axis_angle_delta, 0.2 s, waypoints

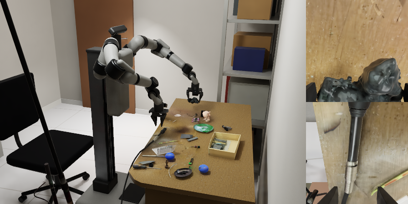R 309 -120 91, 1 0 -100, 100 3 1, 32. L 399 389 78, -2 -1 -100, -97 -25 2, 72. Camera 851 -1642 821, -33 88 -34, 93 36 0

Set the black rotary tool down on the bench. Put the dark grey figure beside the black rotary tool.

right position: 0.0 -4.1 1.8; rotation: -0.71 0.36 -0.61 1.1; gripper: 3.4
left position: -1.2 -6.2 0.5; rotation: 0.22 -0.97 0.00 1.0; gripper: 3.1
